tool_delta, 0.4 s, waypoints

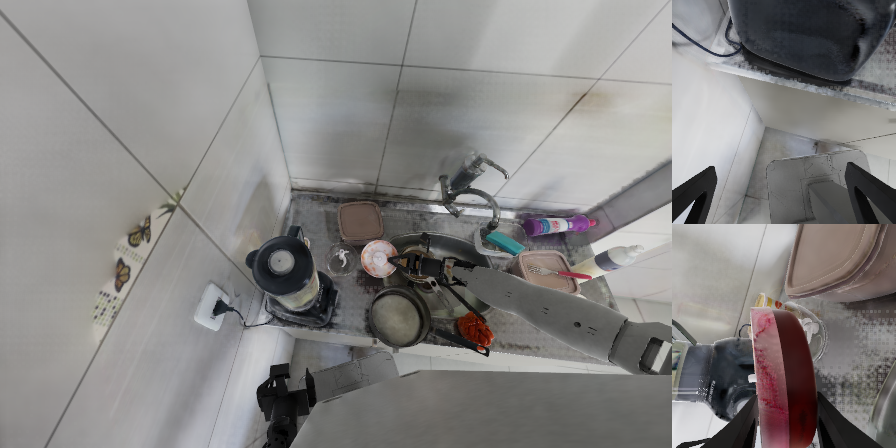R 184 783 306, -91 28 31, 37 89 27, 40. L -125 778 -19, -8 76 64, 99 -1 13, 89. Base. Head -15 60. Camera 1035, 0 87 49, 100 0 0

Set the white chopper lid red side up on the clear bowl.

R504481508498501450490 L500500501500500500500 B500500500 E500500
